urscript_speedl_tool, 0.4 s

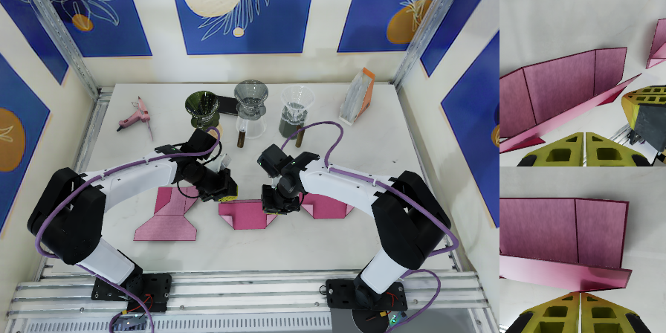R 55 798 332, -26 97 -2, 97 26 -1, 0. L -48 762 363, 63 77 -6, 77 -63 3, 0. Camera 851, -1 86 52, 100 1 0

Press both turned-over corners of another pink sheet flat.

speedl(in_tool([0.000, 0.000, -0.002, 0.00, -0.01, 0.00]), a=5) # right
rq_move(255) # right
speedl(in_tool([-0.017, 0.015, 0.024, 0.02, 0.00, 0.00]), a=5) # left
rq_move(255) # left
